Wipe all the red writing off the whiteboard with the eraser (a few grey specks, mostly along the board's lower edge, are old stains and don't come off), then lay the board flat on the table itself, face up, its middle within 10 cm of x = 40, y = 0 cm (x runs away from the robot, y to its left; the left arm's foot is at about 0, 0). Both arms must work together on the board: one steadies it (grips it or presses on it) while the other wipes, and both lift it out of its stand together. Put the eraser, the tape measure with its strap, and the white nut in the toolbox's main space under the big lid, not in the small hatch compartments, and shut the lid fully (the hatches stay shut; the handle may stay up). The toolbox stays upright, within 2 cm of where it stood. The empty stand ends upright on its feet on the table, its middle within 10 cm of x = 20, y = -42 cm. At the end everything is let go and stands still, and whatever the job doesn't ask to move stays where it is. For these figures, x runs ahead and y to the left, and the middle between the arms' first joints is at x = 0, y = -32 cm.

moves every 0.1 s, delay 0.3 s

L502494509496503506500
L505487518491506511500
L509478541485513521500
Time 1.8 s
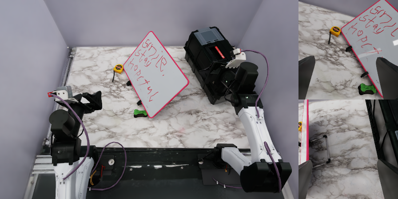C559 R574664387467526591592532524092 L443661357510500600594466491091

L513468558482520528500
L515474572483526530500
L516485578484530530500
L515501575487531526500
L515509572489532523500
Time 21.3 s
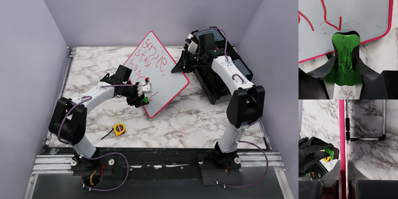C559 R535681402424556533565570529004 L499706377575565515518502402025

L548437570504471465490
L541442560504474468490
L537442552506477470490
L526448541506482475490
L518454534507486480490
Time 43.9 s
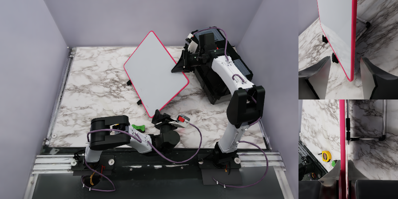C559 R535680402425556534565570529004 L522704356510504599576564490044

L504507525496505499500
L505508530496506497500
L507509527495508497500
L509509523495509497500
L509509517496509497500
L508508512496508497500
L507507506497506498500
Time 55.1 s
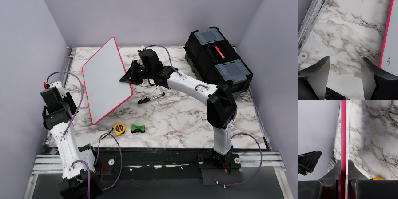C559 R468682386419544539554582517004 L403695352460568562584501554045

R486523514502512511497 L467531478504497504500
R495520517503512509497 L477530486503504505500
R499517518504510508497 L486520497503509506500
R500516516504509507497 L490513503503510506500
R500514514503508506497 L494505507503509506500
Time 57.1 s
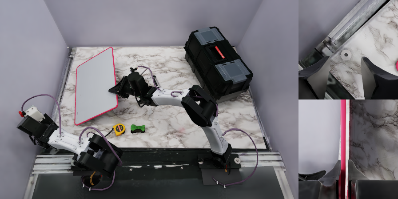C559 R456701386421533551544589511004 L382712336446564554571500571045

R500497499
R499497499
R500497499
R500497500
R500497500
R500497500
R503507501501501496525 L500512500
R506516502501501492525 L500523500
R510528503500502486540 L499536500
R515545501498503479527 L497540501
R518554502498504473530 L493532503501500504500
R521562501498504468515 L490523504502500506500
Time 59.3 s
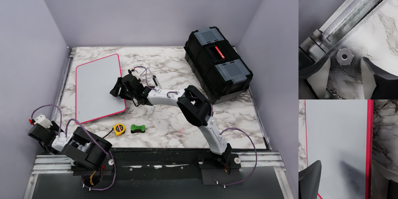C559 R462717391441554560575564517065 L382731335447566553571499571045

R536526479495500484500
R532519482495500486500
R527519485495500486500
R526524486494500485500
R526529486494500484500
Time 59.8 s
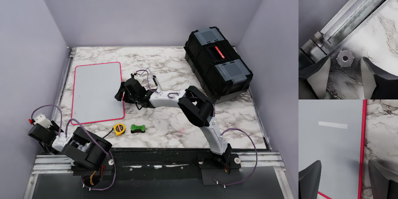C559 R467720388443556560578561517065 L382730336446564554571500571045

R526531486493500483500
R526531486493500483500
R526530486493500483500
R526530486493500484500
R524529486493501485500
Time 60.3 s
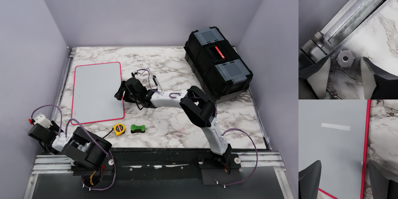C559 R467718388442555561577561518065 L382730336446564554571500571045

R520524488493501487500
R515519490494500490500
R512515490494500492500
R509512491495500494500
R506509493496500495500
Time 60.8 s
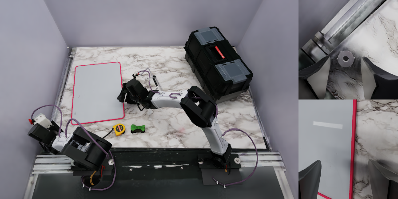C559 R471723387448561560582555516065 L382730336446564554571501571045

R504506495497500497500
R501504497
hold
R497499500
R497498500
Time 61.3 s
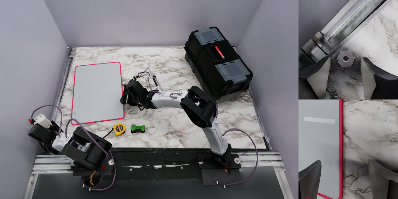C559 R474726384452566557585550514065 L382730336446564554571501571045

R497498501
R497498501
R497498501
R497498501
R498498501
R498498501
R498498501
R498483501 L501500500500500500460
R498468501 L501500500500500500460
R499439502 L501500500500500500465
R500413502 L500500500500500500477
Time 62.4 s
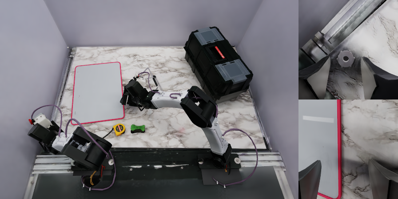C559 R474726384452567557585550514065 L382730336446565554571501571035

R516407515504497493494 L500500500500500500477
R534417527505496485494 L500500500500500500477
R561457542506493472487
R582495554505492462491
R590522553503490458488
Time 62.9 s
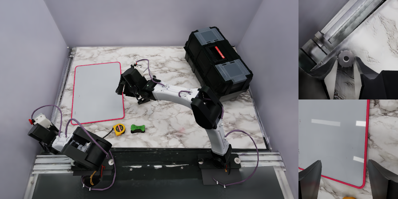C559 R471694388447560560583553519060 L382730336446565554571501571024

R584530546501488458494
R566533533499487463492
R554531524497487468500
R539527515496489475500
R531523511496492481500
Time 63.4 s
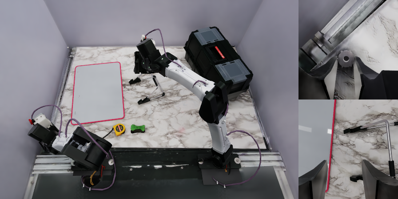C559 R498685409466568565594521527045 L382730336446565554571501571024

R521521507496494487500
R515522505496496490500
R511521504496498493500
R508520504496498494500
R508520504496499495500
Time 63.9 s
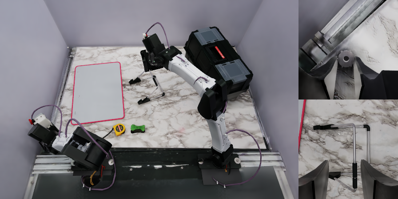C559 R506687412472573562593505536042 L382730336446565554571501571024

R508520504496499495500
R507519504496500495500
R504515502497500497500
R501508500
hold
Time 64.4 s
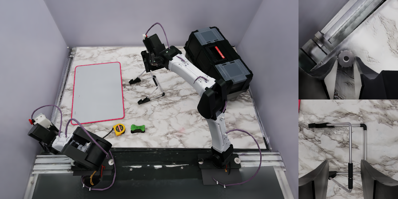C559 R508690413475575561593502536042 L382730336446565554571501571024

R499495499
R499495499
R499495499
R499495499
R499495499
R499496499
R499495500
R500496500
R500496500
R500509499501499501500 L503489502
R500523499 L506478504
R501534499 L509466506
R498536502 L508456509
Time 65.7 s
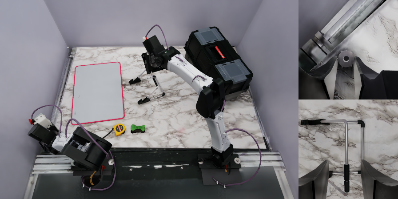C559 R508693413476577559593501537042 L382730335446565554570501571024

R496526505 L505461508
R496515506503499502500 L506472504500497497490
R496504506504499502500 L505487500499496495490
R497501505503499501500 L502493499500496496490
R499501503 L499491501501497498490
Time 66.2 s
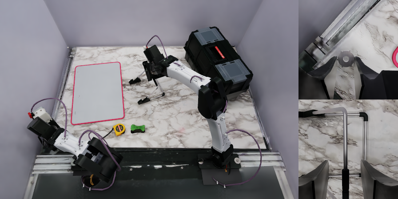C559 R509706411476578558593501537042 L385719338445563555572503569024

L496489503
L495487504502498501490
L494486504503498502490
R501502500 L494487504503499502490
R501502500 L496493503
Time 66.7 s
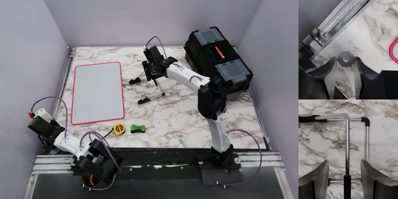C559 R508706413475576559593501538042 L387720337447567552571501570024

R501501499 L498497502
hold
hold
hold
hold
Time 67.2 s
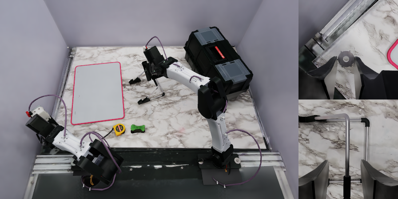C559 R508706413475576559592501538042 L386717338446565553570500571024

hold
R501500500500500500460
R501500501500500500460
R501500500500500500471
L500498501
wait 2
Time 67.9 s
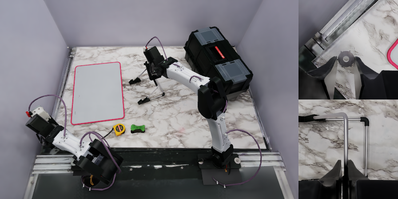C559 R508707413475577559592501538004 L386717338446565553570500571024

R500489500 L508499513500505501490
R500479500 L516498526500510500490
R511475487500504500497 L535497546499518500490
R521471475500507501497 L547497557499522500490
R533476462501511501497 L559497558499524501490
R541482455501515501497 L564498552499522501490
R541491453501517502497 L567497543499520501490
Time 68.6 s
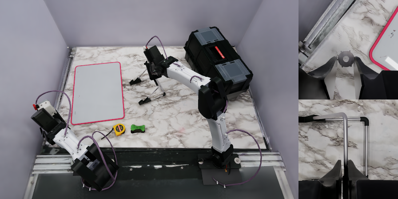C559 R511704410476577559593500538004 L396716351459565564584500554024

R537497454501518502497 L570496538500520501490
R534500454501517502497 L573497529501519502490
R533499455502518502497 L576498523501519502490
R534499456502518502497 L579500515501519502490
R537499455502519502497 L579500510502519502490
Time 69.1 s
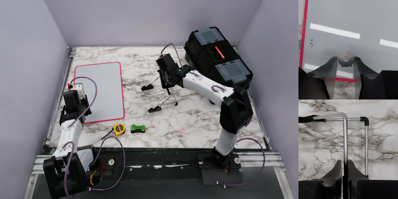C559 R529700390486578560597499523004 L428715371490566574599499514024

R539501453501519501497 L579502502502519501490
R541504451500519500497 L579502496503519501490
R542505451499519499497 L573504490503517501490
R543506451498519498497 L567504486503515501490
R541510456498518497497 L549514488503510501490
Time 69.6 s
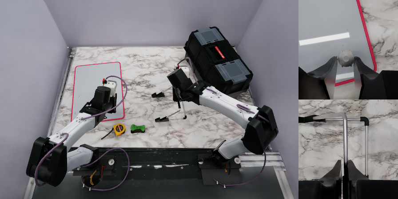C559 R543698372494576564600502506004 L464716373518567572597499476024

R539514460498517496497 L535522491503506501490
R528522473498513495497 L515529498503500501490
R519527485498510495497 L502534499503497501490
R510525495498507495497 L492531499502496502490
R505520500499506496497 L490525499502496502490
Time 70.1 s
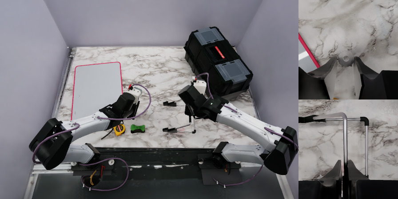C559 R556700355502576564599505491004 L488721367534566567589499455024

R500510504501504498497 L492514500502496501490
R499505506502504498497 L491509500502496501490
R499504505502504497497 L489509498501496503490
R500503504502504497497 L488511496500496504490
R501503504501503497497 L487513495499496504490
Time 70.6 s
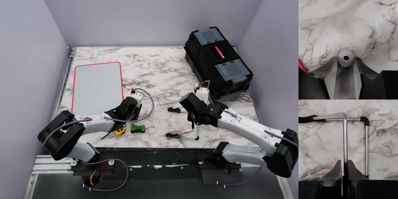C559 R558706353506578562599502487004 L489727368535564569590498456024

R501504504501503497497 L486513494499496504490
R501504503500502497497 L488512494499497504490
R501502502500502498497 L492507496499498503490
L497502499
hold
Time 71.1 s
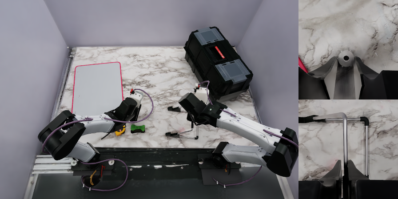C559 R558707354508577563599501485004 L487729367532564569591500458024

hold
hold
hold
R500500500500500499537 L500500500500500500519
R500500500500500499537 L500500500500500500519
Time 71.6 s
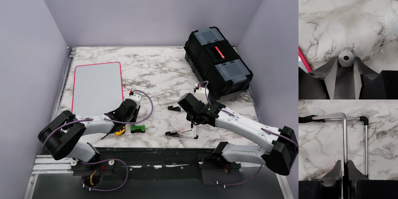C559 R558707354509577563599501484004 L486730367531564570591501459024

R500500500500500499532 L500501499500500500518
R500498499 L500501499
R500497499 L500500500
R500498499 L500501500
R500498499
R500498499
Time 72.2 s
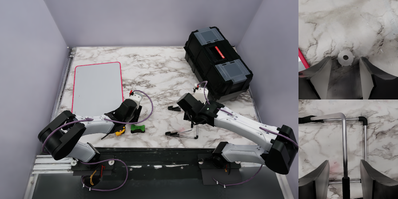C559 R558708354511577563599499484040 L486730367531564570591501459042

R500498499
R500482500 L500486500
R500466500 L500472500
R496439506500498502500 L493448507500498499500
R495423510500497502500 L488424517502496498500
R490428531500490502511 L468427533502491497500
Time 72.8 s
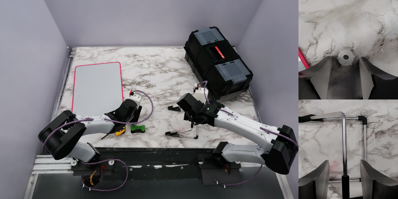C559 R558704354510577563599500484040 L485730366530566569591501459042

R486444549500484501511 L446445541501487498500
R488462566502479498517 L428468538498486500500
R484464575506474498509 L425476533498488500500
R487459584513471499513 L429467527502490499500
R492455590518471499507 L431457526507492498500
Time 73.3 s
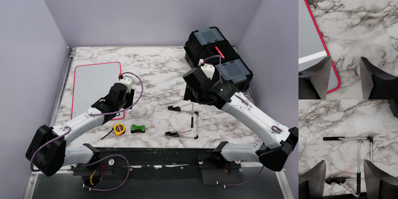C559 R555675368503573569599507488053 L471706380520559578597498477042

R505465594519472498509 L430452520509492499500
R513476596519474497500 L428450515510492500500
R524495593516476498500 L428451507510493502500
R532509589514478499500 L429452500510493503500
R536514577513480500500 L437455494510495504500
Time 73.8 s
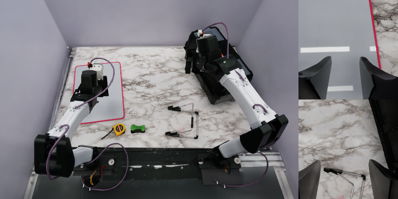C559 R559663399490563577599504510069 L439697390500556583600496502042

R536513567514482501500 L444456491509496505500
R530506553515483501500 L460462491508499505500
R524500544515485501500 L470465492507501504500
R516496533514486501500 L481471493506503504500
R509495526511488501500 L486473494505503504500
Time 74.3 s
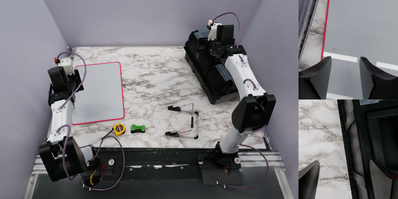C559 R578674425483560578598502520069 L410685388483548586598498520042

R502493519509490501500 L493476496504504504500
R498492515508491501500 L499478499504505503500
R497492512508492501500 L502479500504505503500
R498491511507493501500 L502481500504505502500
R499492511507494501500 L502481500504504502500
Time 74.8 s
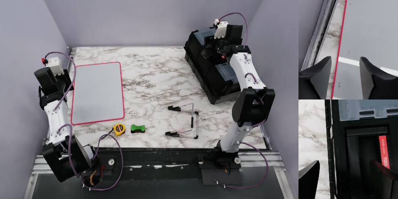C559 R583676431478555580596501526069 L404682386480546586597499523042

R499493510506495501500 L502481500504504503500
R499494509505495501500 L502482500503504503500
R499496507504496501500 L502488500502503502500
R498497504502497501500 L500496500
R498498501 L500503499
